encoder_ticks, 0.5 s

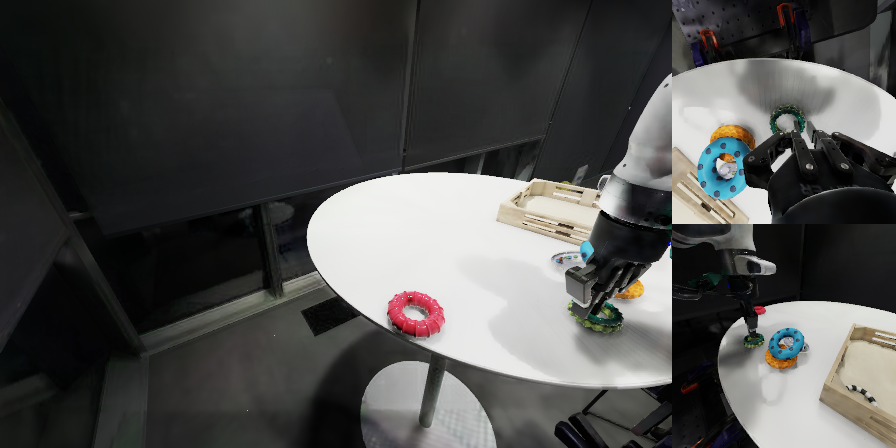R joints 2 -11 8 -163 1 151 24, 362 59 30, 0 0 -100, 26 97 0, 21. Camera 282 555 372, 77 -42 -47, -50 -87 -4
2068,1927,2136,196,2063,3767,2318,21

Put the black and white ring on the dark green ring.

2071,1865,2129,206,2072,3695,2304,20
